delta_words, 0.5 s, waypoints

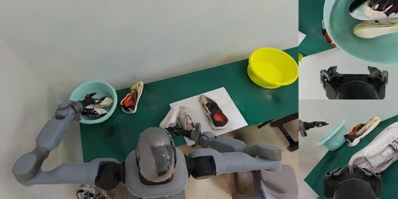R 108 1236 410, -86 35 36, 50 59 63, 11. L -363 1094 615, 51 49 71, -86 23 45, 93. Camera 1331, -1 89 46, 100 2 0

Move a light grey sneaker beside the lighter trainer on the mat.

R left 2 up 181 near 5 tipaway 0 close 11 L right 0 tipaway 0
